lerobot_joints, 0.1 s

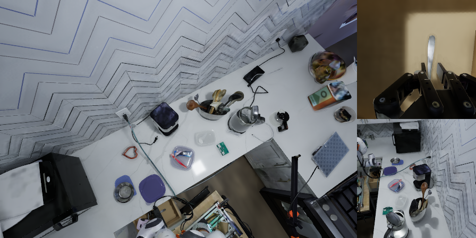R joints -1 9 35 -157 -50 153 -2, 285 187 -153, 8 -27 -96, -99 11 -12, 27. Camera 426 -112 1348, 24 -18 -95, -60 -80 0
{"j1.pos": -0.9, "j2.pos": 9.1, "j3.pos": 35.3, "j4.pos": -157.2, "j5.pos": -50.0, "j6.pos": 152.6, "j7.pos": -2.1, "grip.pos": 31}

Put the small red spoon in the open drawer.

{"j1.pos": -1.1, "j2.pos": -2.0, "j3.pos": 40.0, "j4.pos": -161.2, "j5.pos": -31.2, "j6.pos": 152.0, "j7.pos": -16.5, "grip.pos": 31}
